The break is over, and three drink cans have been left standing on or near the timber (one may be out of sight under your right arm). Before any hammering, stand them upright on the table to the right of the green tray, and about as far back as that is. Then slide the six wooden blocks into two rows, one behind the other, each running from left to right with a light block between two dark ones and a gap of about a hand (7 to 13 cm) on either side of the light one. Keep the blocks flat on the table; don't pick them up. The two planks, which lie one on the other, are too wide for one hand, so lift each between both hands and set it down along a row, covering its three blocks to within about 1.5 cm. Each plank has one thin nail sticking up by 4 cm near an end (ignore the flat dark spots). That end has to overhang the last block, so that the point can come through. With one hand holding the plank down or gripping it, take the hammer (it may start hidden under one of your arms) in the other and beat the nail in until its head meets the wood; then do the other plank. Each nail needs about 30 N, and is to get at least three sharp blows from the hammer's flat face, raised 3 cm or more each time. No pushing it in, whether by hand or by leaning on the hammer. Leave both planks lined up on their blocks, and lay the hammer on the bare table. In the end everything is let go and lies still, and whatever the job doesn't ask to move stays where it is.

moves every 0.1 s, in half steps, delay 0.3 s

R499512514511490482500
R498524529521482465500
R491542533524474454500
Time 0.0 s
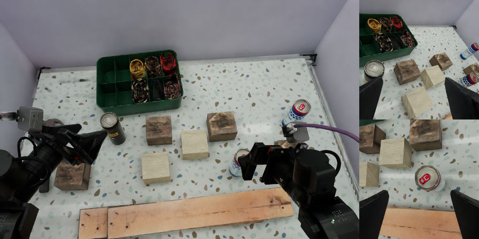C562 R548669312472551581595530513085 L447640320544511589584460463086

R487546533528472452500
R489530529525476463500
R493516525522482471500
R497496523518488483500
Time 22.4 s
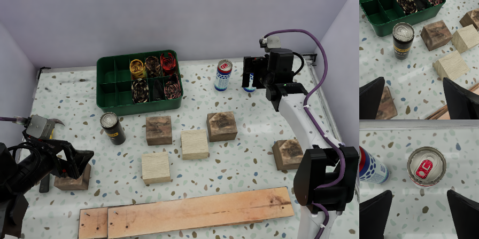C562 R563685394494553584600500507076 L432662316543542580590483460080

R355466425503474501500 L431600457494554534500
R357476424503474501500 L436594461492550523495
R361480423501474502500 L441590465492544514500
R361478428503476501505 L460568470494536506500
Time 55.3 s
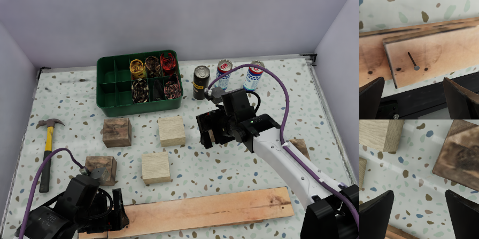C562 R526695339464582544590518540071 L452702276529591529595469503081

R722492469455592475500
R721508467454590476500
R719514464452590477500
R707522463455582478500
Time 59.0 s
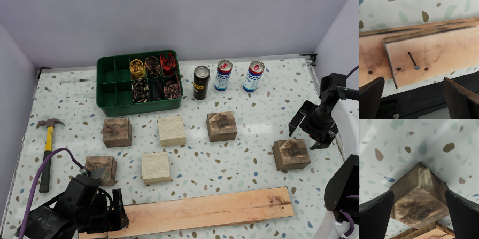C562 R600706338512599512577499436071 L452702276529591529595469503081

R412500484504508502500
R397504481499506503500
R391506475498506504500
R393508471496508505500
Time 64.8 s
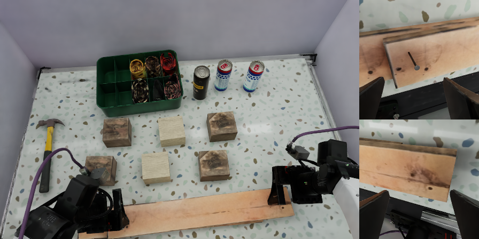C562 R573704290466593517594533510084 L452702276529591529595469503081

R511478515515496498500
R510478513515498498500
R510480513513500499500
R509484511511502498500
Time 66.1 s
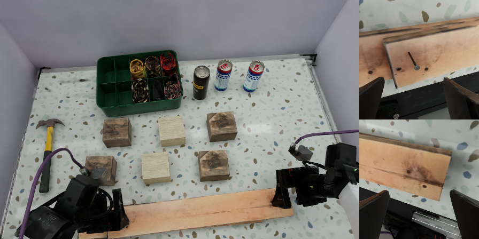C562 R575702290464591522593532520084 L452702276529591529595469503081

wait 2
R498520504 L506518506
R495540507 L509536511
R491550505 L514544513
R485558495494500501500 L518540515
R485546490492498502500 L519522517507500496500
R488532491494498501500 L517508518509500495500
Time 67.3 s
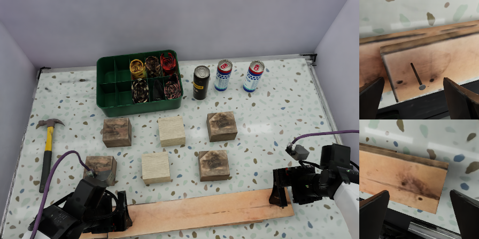C562 R575706293465590525593530521084 L453709276528592527595470502081

R493518483491500501500 L506498506
R498512489 L505498504
R501506495
hold
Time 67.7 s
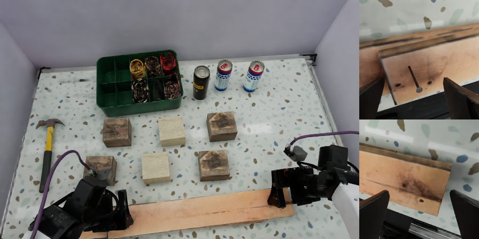C562 R574708292464590524593531521084 L453709277529591529595469502081

hold
hold
R496500498 L506502499
R487500498 L513500499
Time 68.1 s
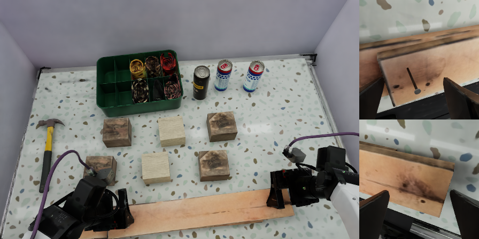C562 R573709292464591523593532520084 L454709278530591530595468503081

R482500497 L519500501
R478498499 L525500504
R480496498 L525498504
R482494497 L525494507
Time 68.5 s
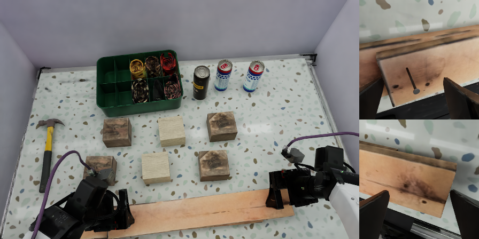C562 R573709291465591522593531520084 L454709278528591530595469502082

R482492497502500508500 L522492506499500491500
R482492497502500508500 L522492506499500491500
R482492497502500508500 L524492505499500491500
R482492497502498508500 L524492505499500491500
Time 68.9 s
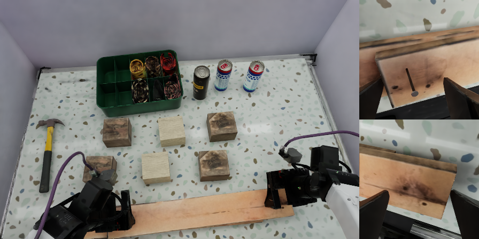C562 R572710292468592522594528519084 L454710277525592530596473503082

R482492497501498509500 L522492506499500491500
R484492496501498509500 L522492506498502489500
R484492496501498509500 L522492506498502489500
R484492496501498509500 L522492506498502489500
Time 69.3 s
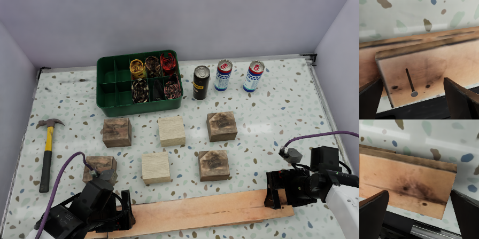C562 R572710292469592523594527519085 L454710277524592531596473503082

R485472497501498509500 L522470506498502489500
R485452497499498510500 L522448506498502489500
R486428499501498509500 L522426506500502488500
R490410503501500506500 L526404513504502486500
R493404504 L531392517507502484500
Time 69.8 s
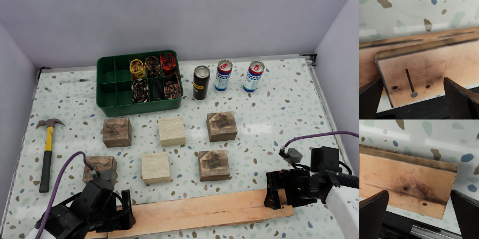C562 R572709291468592523594527519085 L454710277524593529597474504082

R493406500 L529390514507502484500
R493420492494500506500 L527400510507502484500
R491430489494500506500 L526410508507502484500
R491452489494500506500 L526432508507502484500
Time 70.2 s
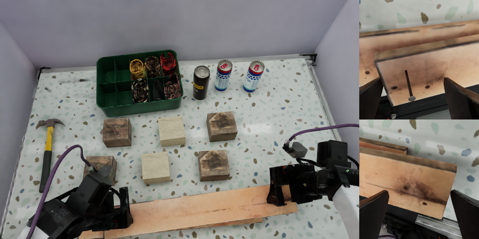C562 R571698293468591525594528521085 L454701277522594527597476504083

R491470489494500506500 L526450508505502485500
R493480492497500506500 L527462510507502484500
R495482499 L529464514509502483500
R496482505 L531464517511502482500
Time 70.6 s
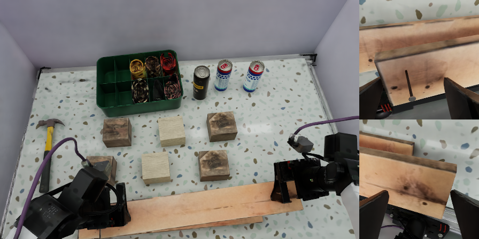C562 R571690292467592524594528520085 L453693276522594527597476505083

R497482506 L532462519511504482500
R497484506 L532466519511504482500
R497490502 L530472515509504483500
R495496496 L528482512505504485500
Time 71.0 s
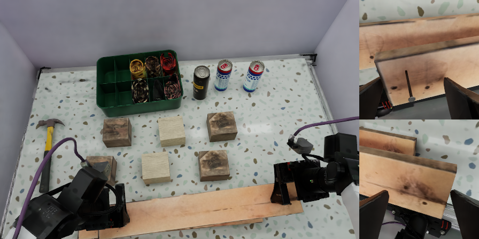C562 R571690291467592522594529520085 L453692276521594526597477505083

R493498492 L526486508504504486500
R493498495 L524486509504504486500
R493498495 L523488508505502488500
R491498496 L523490508503502489500
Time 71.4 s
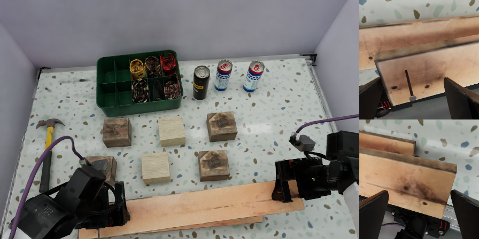C562 R571688292467591524594528520085 L454690277523593528597475505083

R491500496 L523490508503502489500
R491498496 L521490509503502489500
R491498496 L521490509503502489500
R491498496 L521490509503502489500
R489498497 L521492509503502489500
R489498497 L521492509503502489500
R489498497 L521492509503502489500
R491498496 L521492509503502489500
R489498497 L521492509503502489500
R482498517 L512492532503502489500
R475498540499500505500 L504492555503504489500
R465500567 L493492585503504489500
R458504584498504504500 L487494602504508491500
R456506592498506504500 L486496607506512490500
R459504597499508503500 L487496605506516490500
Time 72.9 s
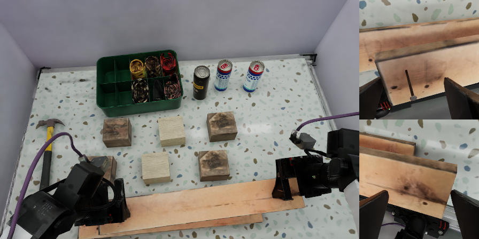C562 R571687295467591524594528520085 L453689280523593528596474506083

R460504599501508502500 L488496599504518486500
R460506599502508499500 L490496594502520487500
R460506602503506498500 L490500587497520488500
R460506606505506497500 L489502578495518487500
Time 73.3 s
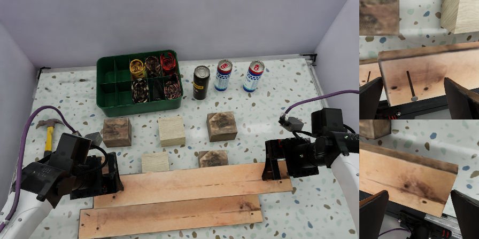C562 R566687307465591522593531519086 L447688298521593531596475508083

R459504609507506496500 L490506570490518487500
R459506609507506496500 L489508564489518488500
R461506608506506494500 L490510559486518487500
R463506607506506494500 L490512554484516488500
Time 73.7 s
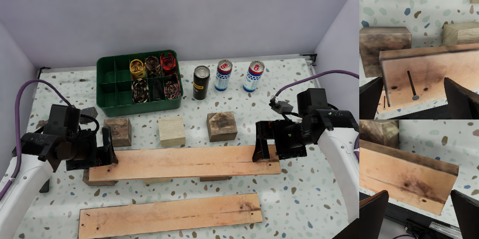C562 R561687320464591521593533517086 L441687317522591535597475505083

R462508605505506493500 L489514548481516488500
R461508604507504492500 L487518542480516489500
R463514600507504492500 L487528530476516491500
R465522596508504491500 L488538516472514491500
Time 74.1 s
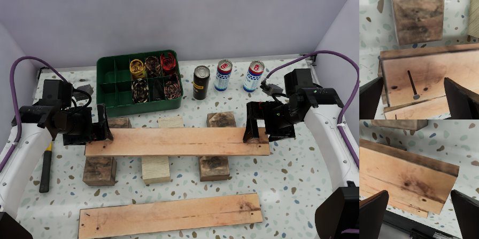C562 R556687334463590521593535515086 L436686335523589539597474502083

R474534579507504489500 L494552494470514492500
R480542569507504489500 L497560479467512491500
R485546557509502488500 L501564462468512493500
R489546557512502489500 L503562461470510492500
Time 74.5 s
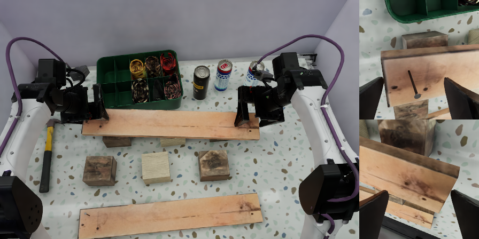C562 R551688347462590521592536514086 L431686352525587542596473499083

R492534551516502488500 L505550453473510493500
R492520551518502487500 L507536452475510493500
R494510550521500488500 L508528449476508495500
R495508547521500488500 L508524447476508495500
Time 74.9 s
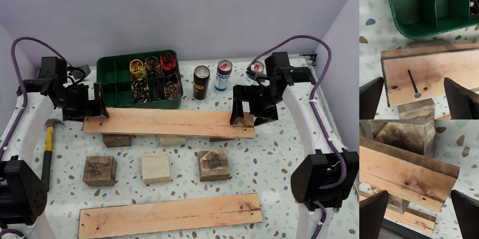C562 R549694350462591517592537511086 L430692355526588538596472498083

R495508547521500488500 L507524445474508494500
R495508547521500488500 L509524444474508494500
R495508544519500489500 L509524444474506494500
R498506540517500490500 L510522446475504496500
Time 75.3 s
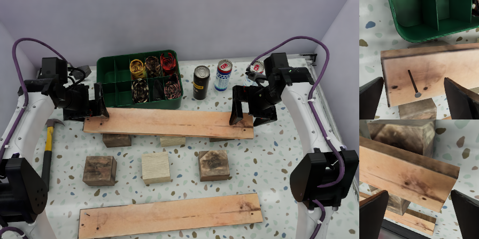C562 R549695350462591517592537511086 L430693356527588539596472497083

R499502535515502494500 L511518452479504496500
R499498526512502497500 L511514459482502497500
R498494517507502500500 L509512467485502497500
R497494506 L506508478489500497500
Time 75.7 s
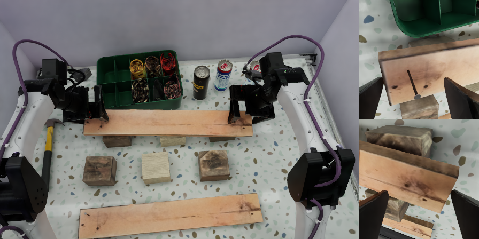C562 R548696353466592520594532513086 L429695354528589535596471496083

R496496498 L505506488
R497498495 L503504498
R497500495 L503502501
R496500493 L502500503
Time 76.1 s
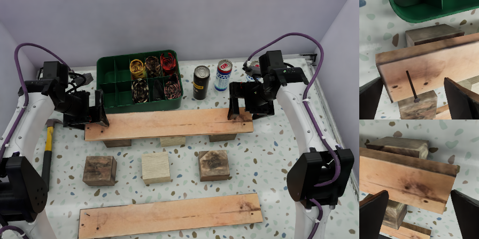C562 R549696357468591525595530514085 L430696349530591528595470498083

R496500493 L502500503
R497500495 L504500502
R497500495 L502500503
R497500495 L502500503
R497500495 L502500503
R497500495 L502500503
R497500495 L502500503
R497506495 L502506503
R498512497 L502512503
R496518498 L502518503
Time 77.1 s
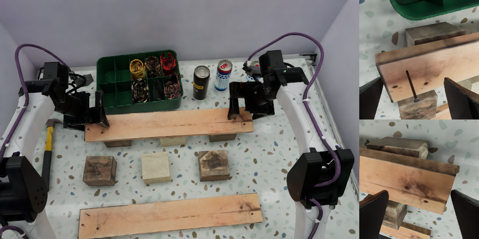C562 R549696357468591525595530513085 L430696349530591527595470498083

R496526498 L503522505
R496524498 L503516505
R496522498 L503514505
R513512499 L486512504
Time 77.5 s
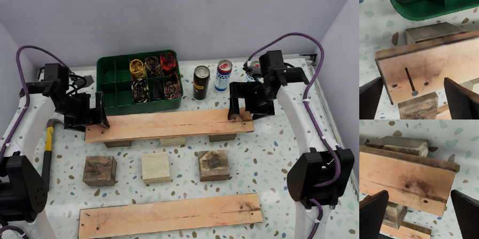C562 R549696356468591525595530513086 L430698349530591527595469498083

R532510500 L467510503
R544486500 L454488501
R556464500 L443466501
R558444501 L441446502501500509500
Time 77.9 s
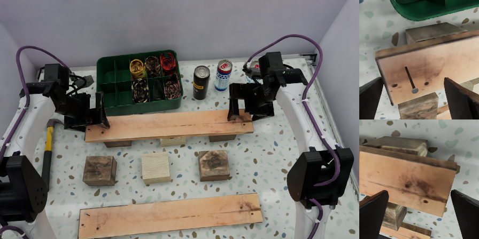C562 R549698356468591525595530513086 L430698349531591527595469498083

R561436502502498492500 L439428503503498512500
R560464493499498487500 L441444502504498519500
R568506486493500481500 L436476493499496522500
R575542482486504476500 L432504486494494526500
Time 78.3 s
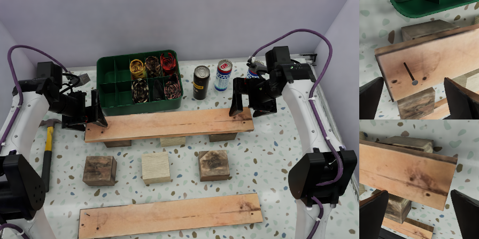C562 R548689358460588526592537514085 L430693349539588527592461497083

R579548489488504475500 L428510491496494530500
R579546496492504474500 L427510498499494531500
R578544499494504473500 L427510501499494531500
R573536502497506474500 L429510502501492530500
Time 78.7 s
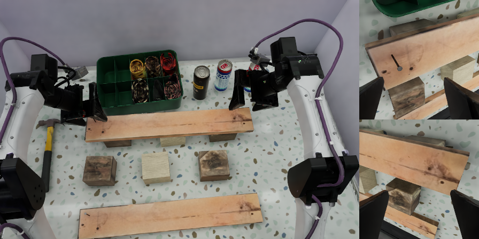C562 R547682357456586527590541517085 L432687349543586527590457495083

R563530501498506476500 L432512502501492530500
R547526501497506479500 L444516500497492527500
R528516500499504482500 L461514500498494524500
R515508503499502487500 L474512499498496520500
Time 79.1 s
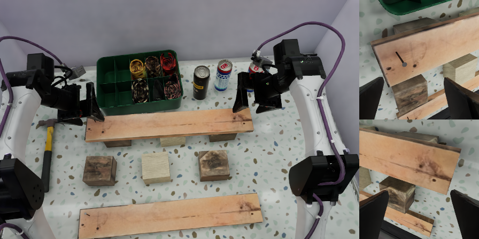C562 R551685356458587525591539516085 L429686349542587527591458494083

R508504502499502491500 L479508500499496514500
R504500502 L487506501499498510500
R500494504 L494504501500498507500
R499488505
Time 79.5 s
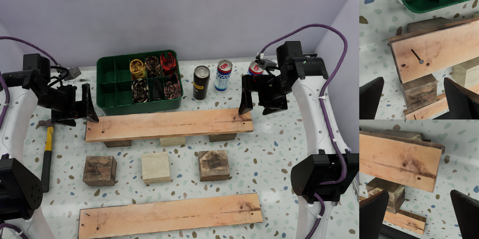C562 R556688356465591524593533514085 L424687349535590528594465496083

R496486505
R497490502
R496492500
R496494500
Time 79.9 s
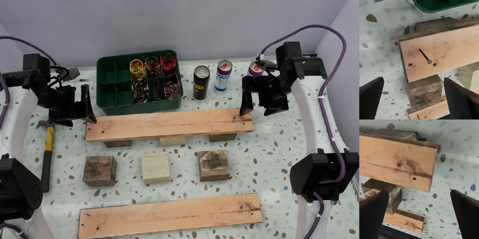C562 R557688356467591523594531514085 L422688348530591527595470497083

R496494500
R496494500
R496494500
R493486492511500503500 L503490485506498499500
R489478485520498502500 L501480469512498500500
R486492436518498503500 L506490418511498498500
R484486408523498503500 L511486383513498499500
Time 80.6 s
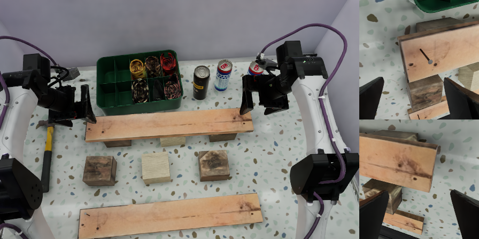C562 R557688357467591524594530514085 L422688349530591528595470497083

R483498383523498503500 L514492356513498499500
R484512380520500502500 L512502352513498499500
R485530382515500503500 L509518356511498498500
R486542379511500503500 L511532355506498499500
